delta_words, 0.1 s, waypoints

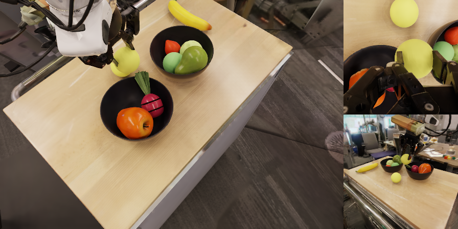R -107 410 356, 10 96 26, 69 -25 68, 43. Camera 557, 0 89 45, 100 0 0

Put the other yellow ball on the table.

R left 9 down 10 away 50 tipnear 5 cw 4 tipleft 2 close 40
